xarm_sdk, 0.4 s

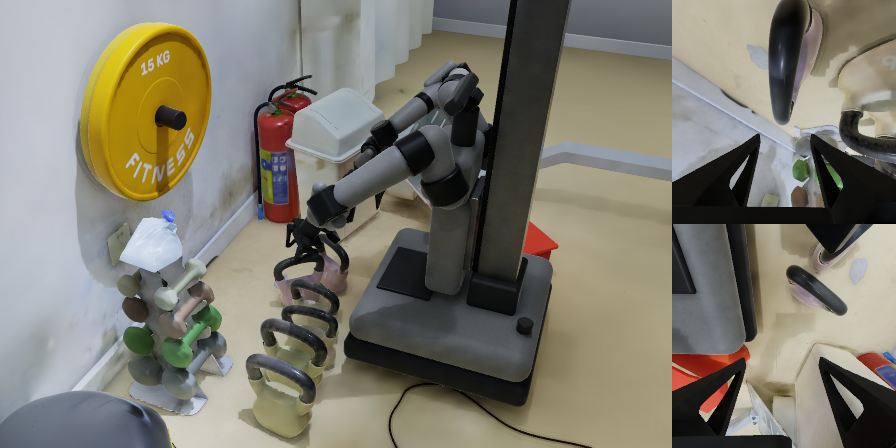R 293 -170 278, -3 2 -100, 100 1 -3, 89. L 429 44 201, 49 15 -86, -68 69 -26, 62. Camera -276 1480 1393, 31 -77 -56, -93 -37 0
right.set_servo_cartesian([292.8, -170.4, 277.5, -178.1, -1.3, 90.6])
right.set_gripper_position(841)
left.set_servo_cartesian([429.4, 44.2, 200.9, -163.3, 26.1, -128.1])
left.set_gripper_position(585)

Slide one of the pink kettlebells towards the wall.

right.set_gripper_position(840)
left.set_servo_cartesian([448.5, 39.1, 162.4, -162.9, 26.3, -127.5])
left.set_gripper_position(589)
